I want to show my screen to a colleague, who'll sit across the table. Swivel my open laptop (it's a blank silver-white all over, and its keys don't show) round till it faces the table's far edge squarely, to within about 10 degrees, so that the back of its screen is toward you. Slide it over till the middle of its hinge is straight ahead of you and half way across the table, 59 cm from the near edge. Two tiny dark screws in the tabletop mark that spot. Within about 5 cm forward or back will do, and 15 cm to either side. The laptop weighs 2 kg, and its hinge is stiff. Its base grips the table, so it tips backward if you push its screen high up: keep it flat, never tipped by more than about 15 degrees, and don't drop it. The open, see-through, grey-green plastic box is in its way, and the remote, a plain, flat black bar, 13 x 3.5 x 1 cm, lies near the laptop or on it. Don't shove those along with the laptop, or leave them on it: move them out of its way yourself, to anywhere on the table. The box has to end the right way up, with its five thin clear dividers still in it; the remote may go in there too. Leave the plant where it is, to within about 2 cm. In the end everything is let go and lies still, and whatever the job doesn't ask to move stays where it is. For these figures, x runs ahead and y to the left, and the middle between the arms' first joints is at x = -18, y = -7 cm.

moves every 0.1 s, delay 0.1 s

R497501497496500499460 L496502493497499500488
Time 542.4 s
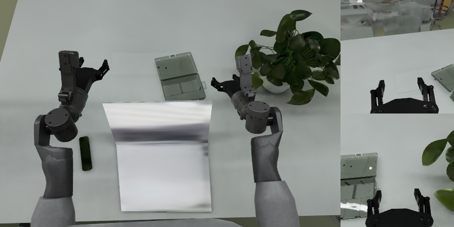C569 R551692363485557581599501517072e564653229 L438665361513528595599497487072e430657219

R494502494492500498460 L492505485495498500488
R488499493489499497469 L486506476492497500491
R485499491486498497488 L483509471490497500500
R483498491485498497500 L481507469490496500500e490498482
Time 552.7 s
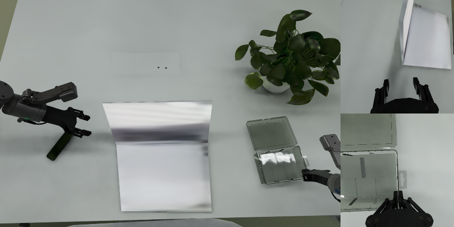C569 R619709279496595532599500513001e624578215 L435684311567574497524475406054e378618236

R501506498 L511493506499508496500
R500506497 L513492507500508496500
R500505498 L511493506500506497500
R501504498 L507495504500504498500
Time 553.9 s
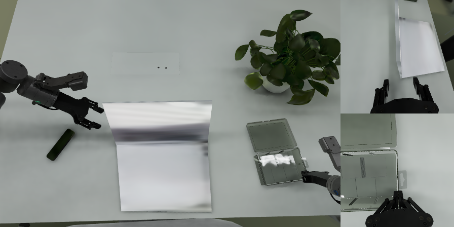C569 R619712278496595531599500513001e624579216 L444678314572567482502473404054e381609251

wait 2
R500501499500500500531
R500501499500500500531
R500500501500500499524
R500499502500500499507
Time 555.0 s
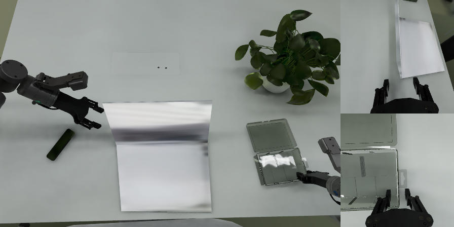C569 R619712277496595531599500513032e624579216 L444678314572567482502473404054e381609252

R498473493501500500500 L520517492500500499482
R493467491 L523520491500500499482
R494474493501499501500 L518516491499500500488e502499504
R483484500503498501500 L513512493e502496506
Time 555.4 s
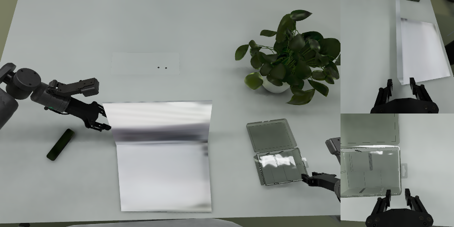C569 R618702275496595532599500513032e623572210 L452685313573567484503473404038e382612252

R471490503505497501500 L510511496
R463493505506497502500 L510509497
R465497504505497502500 L509507497
R464500505505496502468 L504504497500501500463
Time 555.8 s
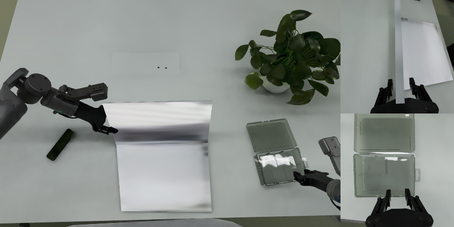C569 R607698277493592538599501516032e622569208 L456689312572567484503473404037e383612253

R462501505505496503468 L501502498500501500463
R462501503505497503480 L500501499500500500476e499493503
R463502503505497502500 L500501500500500500491e499492504
R462502502505496502500 L500501500500500500491
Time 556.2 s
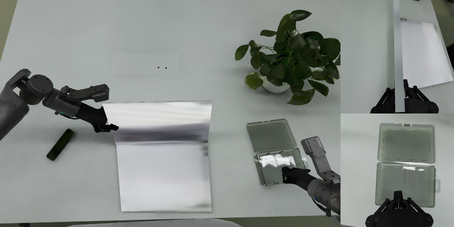C569 R595697280489589545598502521000e623572210 L457689311572567483503473404010e383611254

R462502502505496503500 L500501500500500500491
R462503502505496503500
R462503502505496502500
R462503501505496502500
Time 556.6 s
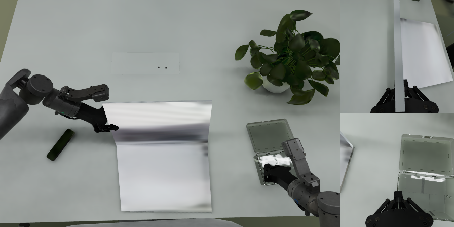C569 R578698283484583553596502527000e624578215 L457689311572567483503473404010e383610255

R462502501505496503500
R462502502505496503500 Le499492504
R462503502505497502500 Le499491504
R462503502505497502500
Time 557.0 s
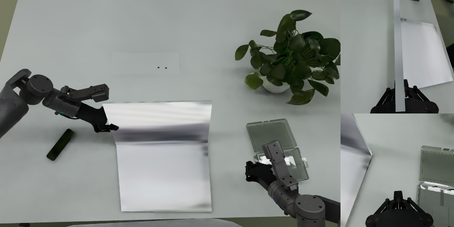C569 R564698285479578559595502532000e624586220 L457689311573567483503472404010e383609255

R462502501504496503500
R463503502505496503500
R463504503505496502500
R464507503504496502500
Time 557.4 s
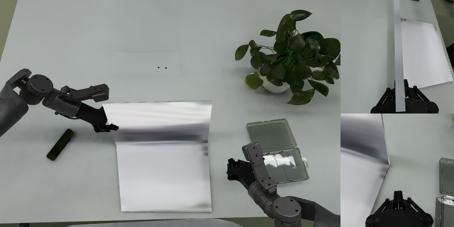C569 R550698288474573564593502536000e623594226 L457689311573567483503472404010e383608256

R465508505504497502500e490533508
R467510506504497501500e488534507
R467512505504498501500 Le499493503
R469512507504498501500 L501499500500500501491e499490504
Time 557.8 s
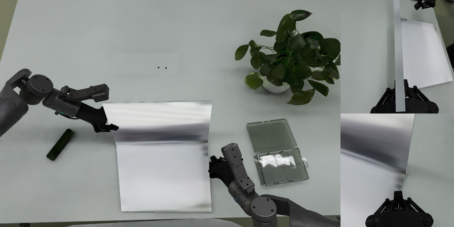C569 R534701291469567567591501541000e618608232 L457689311573567483503472404010e383608256

R472512507503498501500 L501497500500500502491
R481509506 L502496500
R485508505501499500500 L503494500501501501491
R488508506501499501500 L503493500501501502491
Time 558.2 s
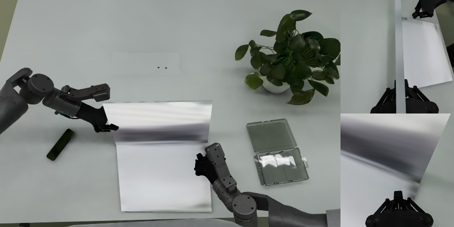C569 R524705294466564569590501543000e612618236 L457689311571568483504472404010e383606257

R490507506 L504492500
R492506505501500500500 L503493500
R493504503 L503495500
R496504503 L503495500500500501491
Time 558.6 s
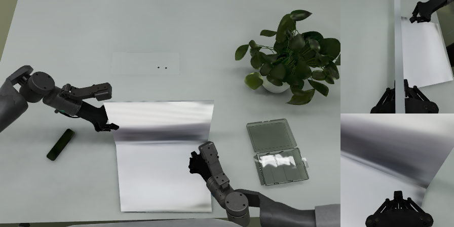C569 R520707296465563570590501544000e610621238 L457687311570570483504473404010e383605257

R498505504 L503494500e499491503
R499506505 L503494500e499491503
R498506506 L503494500501501500491
R498505505 L503494500
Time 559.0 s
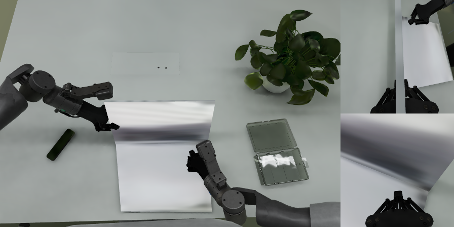C569 R519709297465563570590501544000e608623239 L457686311568571483505472404010e382603257

R499502502 L503495500
L503496500
L503496500
L503496500
L503496500
L503496500
L503496500
L503496500
R501501504 L503496500
R501502508 L503495500
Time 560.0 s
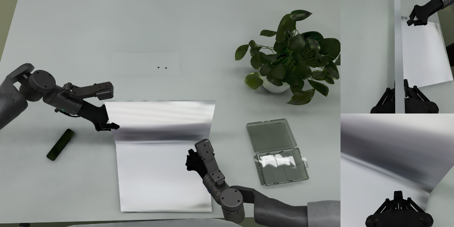C569 R518709298465563570590501544000e607624239 L458686311568571483505473404010e382602257

R501502511 L503495500
R499502512 L503495500500501498491
R499501511 L503495500
R500500510 L503495500
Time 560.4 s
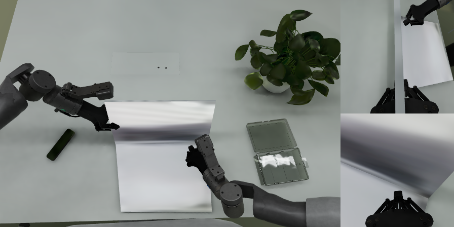C569 R518710302465563570590501544000e607624240 L458686311568571483505473404010e382602257

R500498509501499500500 L503496500500499498491
R500497509 L503496500
R501497509 L502497499501498498491
R501497510500499500500 L502497499500497498491
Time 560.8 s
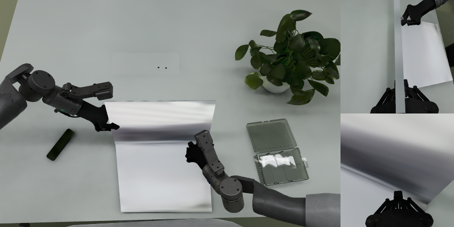C569 R518709305465562570590501545000e606624242 L458685310569571484505473404010e382602257

R501497510 L502497499500496498491e496494496
R502496513501499499500 L502497500500496499491e496494496
R502495516501499499500 L501497498501496499490
R502493519502499499500 L501498497500495499490
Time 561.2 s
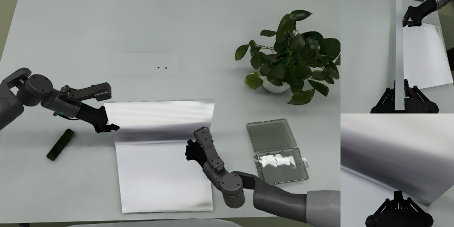C569 R517709307463564568588501547000e607623243 L458685310570570488510473404011e380601255

R502494524503498499500 L502498495500493499490
R502495527502497500500 L502498493500491499490
R500495533502496500500 L503498490500488499490
R500500500500500500500 L500500500500500500490
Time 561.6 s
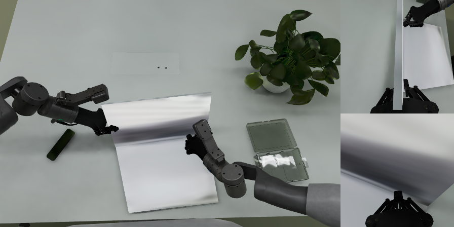C569 R516709312459564565586502552000e606622245 L457685309571571497523474406012e377600250

R500500500500500500500 L500500500500500500490
R498502494 L500501507500497500491
L499500504500498500490
L500498505501500500490
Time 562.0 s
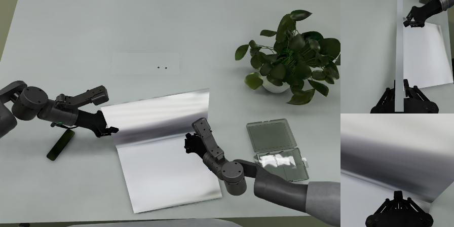C569 R516708312458564565585502553000e606621245 L457686309571571498524473407011e376600249

L500498504
L500498504
R501503497 L500497504
R501506495 L500497504
R501508495501499499500 L501496504
R500509496 L501495504
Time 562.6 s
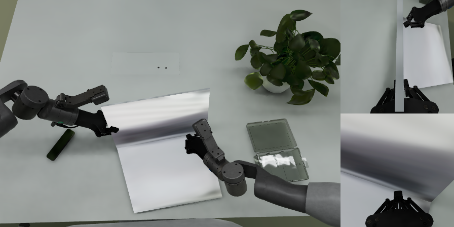C569 R517709312459564565585502553000e606622245 L457686309571571498524473407011e376600249

R499506497 L501495504
R499503498 L501495504
R498499501 L500496503
R498498503 L500496503
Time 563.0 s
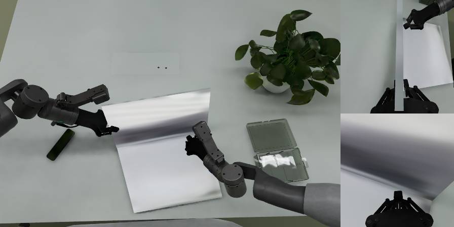C569 R517711311459564565585500553000e606622245 L457685309570571498524473407011e376600249

R497497507 L500497503501498500490
R497496509501499501500 L499497502
R497495510 L499498501500497500490
R497496510 L499499500500496500490
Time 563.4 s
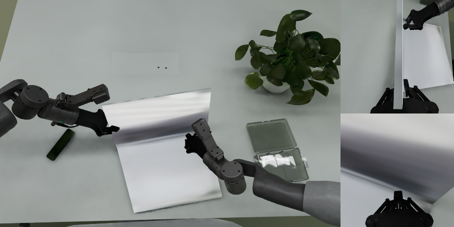C569 R516711313458564565584501554000e605622246 L458684309570571499525474407011e376599249

R497496511501499500500 L499500499500495500490
R497495513 L499500497500494499490
R497495515501498500500 L500500495500493499490
R497494517 L500501493499493499490
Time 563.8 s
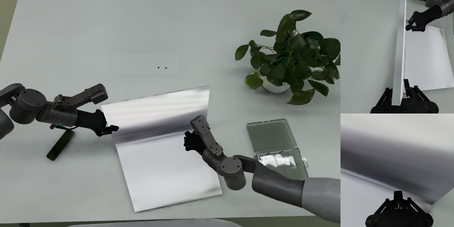C569 R515711315457564563583501556000e605622247 L457684310570571506533475409013e375599246

R497494518502498499500 L502501492499493499490
R496494519502498499500 L502501490499492499490
R496494520502498500500 L504501489499492499490
R495493520502498501500 L505501488499493499490
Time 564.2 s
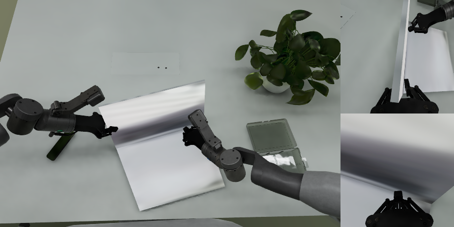C569 R514710320455565561581500559000e604622249 L456684309569571515544475414015e372598241

R495493520503498500500 L506501487499493499490
R500500500500500500500 L500500500500500500490
R500500500500500500500 L500500500500500500490
R500501497
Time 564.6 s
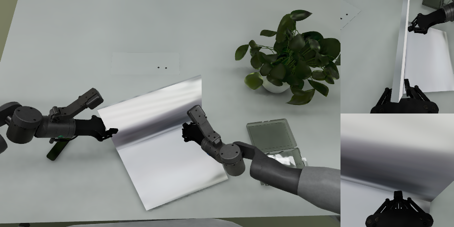C569 R514710322454565561580500560000e603621251 L456684308568570520549475417015e371597238

L500501497
L500501497
L500501497
L501501498
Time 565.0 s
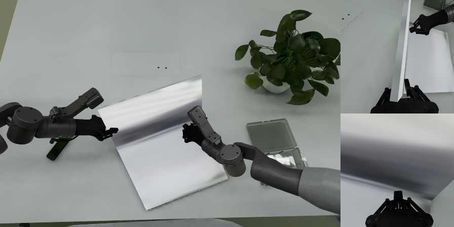C569 R514710322454565561580500561000e603621251 L456684308568570521551476417015e371597238

L501501498
L501501498
R503497500 L501502498499503499490
R507494499 L501504498499505499490
R510490502 L501505499499506499490
R511488505 L501505499499506499490
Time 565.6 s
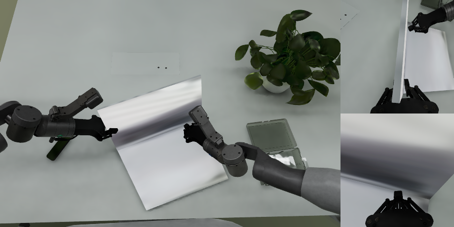C569 R515709322454565560579500561000e604620250 L456684308570570518547474416014e372598239

R511487508 L501506499499507499490
R510489508 L502506498499507499490
R504491508 L502505498499504500490
R500492508501501502500 L502503497
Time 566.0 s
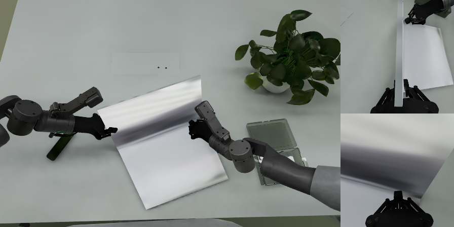C569 R519705324454565560579500561000e607617249 L456685309572568512540473412011e373599242

R497493508 L502503496
R497495508 L502503496
R496495509500499500500 L502503495499499500490
R496494509 L502503495
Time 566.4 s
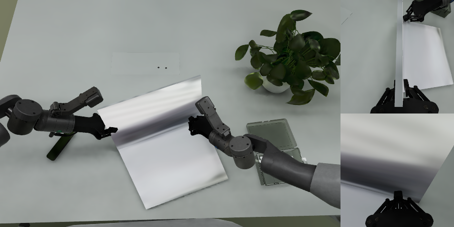C569 R518703327453564561580501561000e607617250 L456685309572568512540473412012e373599242

R496494511 L502502494499498500490
R495494514502499500500 L502502494499497500490
R500500500500500500500 L500500500500500500490
R500500500 L500500500500500500490
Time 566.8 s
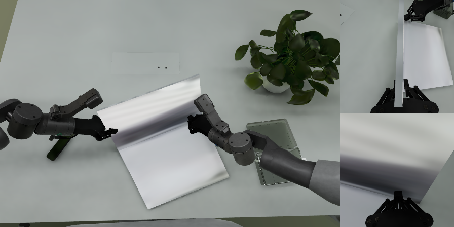C569 R517702328452565560579501562000e606616251 L456686308571569514543473414012e372599240

R501501498
hold
hold
hold
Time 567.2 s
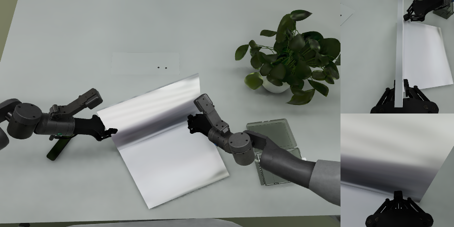C569 R518702328453565560579501562000e606616251 L456686308571569514543473414011e372599240

R500498501 L501500500501501500490
R499497503500499500500 L501500500502503500490
R499493504 L501499500504505500490
R499491506 L502498500505507501490
R499489506 L502498500505507501490
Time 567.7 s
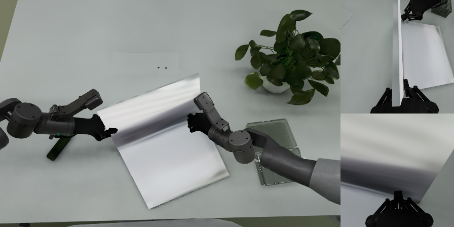C569 R517701329452565559578501562000e606616251 L456685308572568514539477411011e372598240

R498489506 L502498500505507501490
R497489509 L502499499505505501490
R496490511 L501499498504503501490
R494491514502499500500 L501500496502499500490
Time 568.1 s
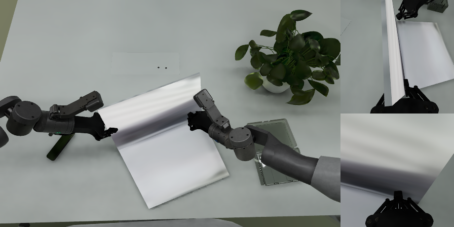C569 R517700330453566558578501562000e606615252 L456684309572568513533483407012e372598240

R492492516503498500500 L502501495501496500490
R492493517503498501500 L503501493500495500490
R500500500500500500500 L500500500500500500490
R500500500 L500500500500500500490
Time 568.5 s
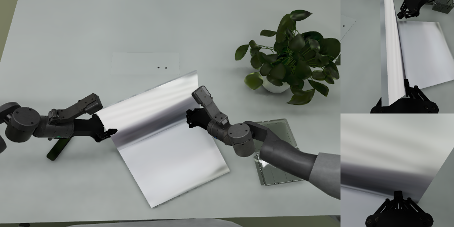C569 R516699331452566557577501563000e606615253 L456684308571568518538485409013e371597238

R498501503
hold
hold
hold
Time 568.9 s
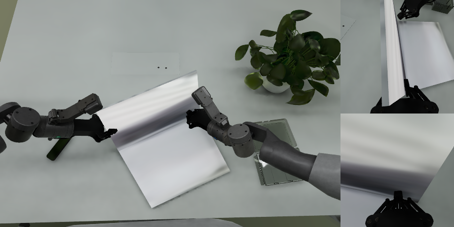C569 R516699331452567557578501563000e606615253 L456684308571568518538485409013e371597238

R502492495500498499540
R505485490500496498540
R506475488499491494540
R504469487498487490522
R501465494499485490509
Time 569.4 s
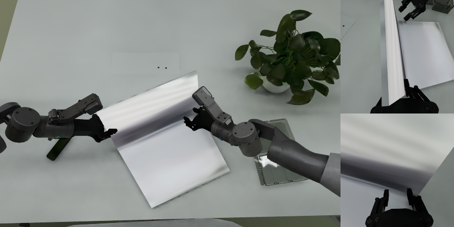C569 R518695327452570553573499568041e609611252 L456684308571568519538485409013e371597238

R499467498498484490500
R499469501498484489500
R498469502499484489500
R497470501499484489500
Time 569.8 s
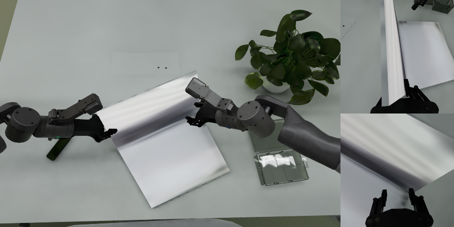C569 R518681325453580537552491585049e610601256 L456684308571568519538485409013e371597238

R497470501499484489500
R497470502499485489500e490481518
R498471502499485488500e488479519
R497471502499484489500
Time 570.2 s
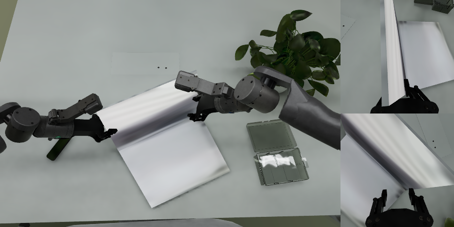C569 R517670324460589524530488595049e607592263 L456684308571568519538485409013e371597238

R497471503499484489500
R497473506499485488500
R495475507499485488500
R494478509499484489500
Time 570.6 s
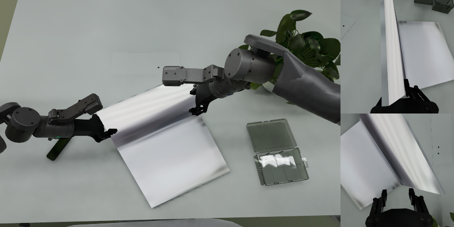C569 R516661324469594514508488599049e601583270 L456684308571568519538485409013e371597238

R493480510498484489500
R491483514498485488500
R489485517499485488500
R489491518499486489500
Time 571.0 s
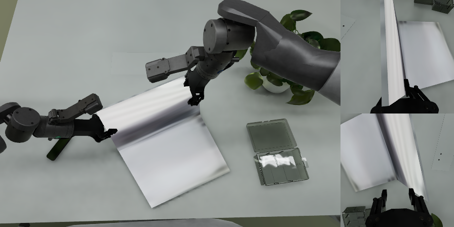C569 R512652328484599503480494598049e586570280 L456684308571568519538485409013e371597238

R490496517499489492500
R492499514499492494500
R495500511500495495500e472484504
R496502508500497496500e477484502
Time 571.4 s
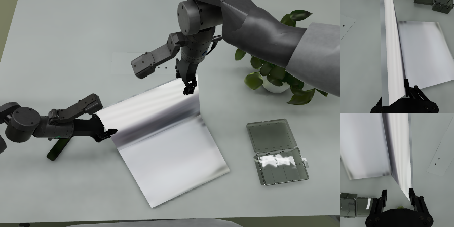C569 R507651333494600499465499594049e572566285 L456684308571568519538485409013e371597238

R500502510501497496500
R499503508
R499504506500498499500
R499505505499498498500e485494501
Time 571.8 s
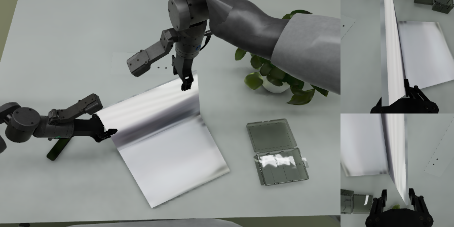C569 R506651336498600500462499592049e565563285 L456684308571568519538485409013e371597238

R499505504e484492500
R501502506
R502501503
hold
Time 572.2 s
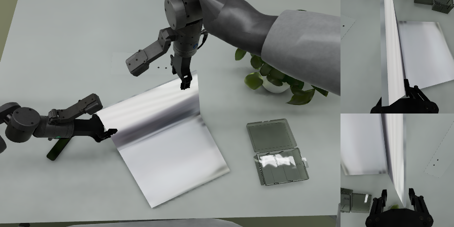C569 R506653338499600498461501592049e561561286 L456684308571568519538485409013e371597238

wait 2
R499506503501499499500
R497511506502499497500
R496521506502500497496
R497527505502500497500
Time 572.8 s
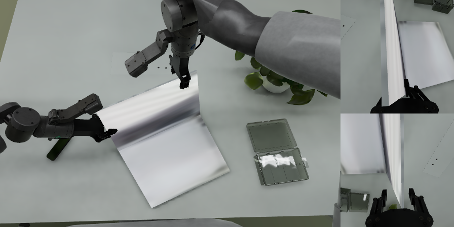C569 R505654339501600500460500592049e559562286 L456684308571568519538485409013e371597238

R500524502
R500517500
R501511500
R501509500e496501500
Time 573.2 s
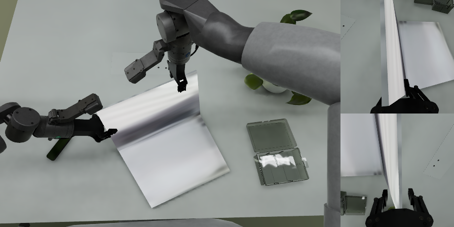C569 R505663340503600502460500592046e556567288 L456684308571568519538485409013e371597238

R501505500500500500460e496499500
R501501501500500500460
R500500500500500500467
R500500500500500500483
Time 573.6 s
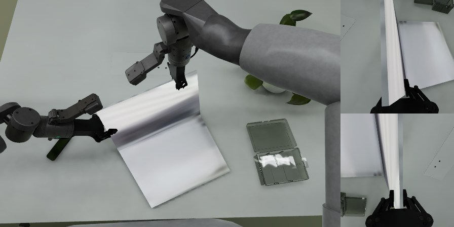C569 R505665340503600502460500591018e555567288 L456684308571568519538485409013e371597238

R500500500500500500483
R500501500500500500483
R501499499 L501498499499501500490
R502496498501500501490 L501496498498501499490
R503494497502500501490 L502493498497502498490
R504492496502500502490 L503492497496503498490
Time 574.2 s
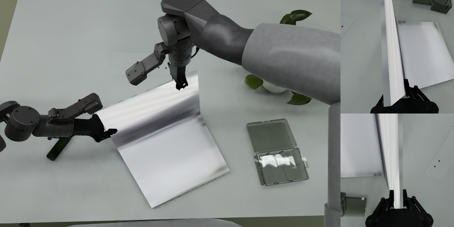C569 R505664340503600502460499591018e556566288 L456683308571568517537485408013e371597238

R505491495503500502490 L503490497495503498489
R505490495503500502490 L503490497495503498490
R504490496503498502490 L505489495495502498491
R504489498503497502490 L507488493494501498491
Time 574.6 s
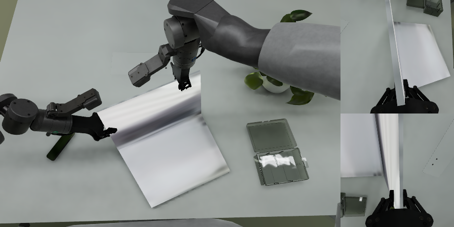C569 R507660338500600506460494591018e562562286 L457679307574567510533478408010e372597239

R502490505504493500490 L509489492494497497491
R499491511504490499490 L512491492495494497491
R495493516504490498490 L513494491497492498491
R493494520504490498490 L515495491499491498491
